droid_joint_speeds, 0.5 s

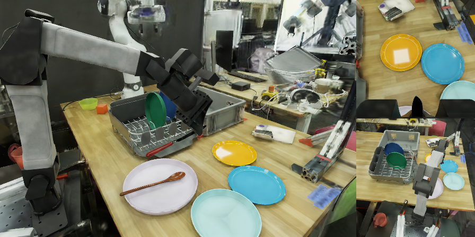R joints -16 99 79 -29 -2 -4, 424 -117 191, 64 -14 -75, -19 -98 2, 14. Camera 75 -520 487, 52 74 -42, 81 -58 -4

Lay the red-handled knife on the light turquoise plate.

[-0.46, 0.70, 0.63, -0.06, -0.21, -0.28, 1.00]
